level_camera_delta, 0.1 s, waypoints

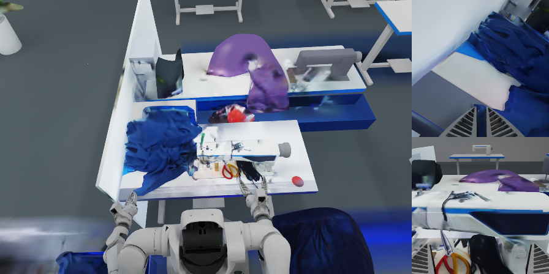R 213 1185 493, -4 37 93, 100 0 5, 119. L -463 1388 488, -4 49 87, 83 -47 30, 8. Camera 1415, -2 84 54, 100 2 0

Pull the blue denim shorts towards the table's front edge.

R500500500 L487499478508498476492
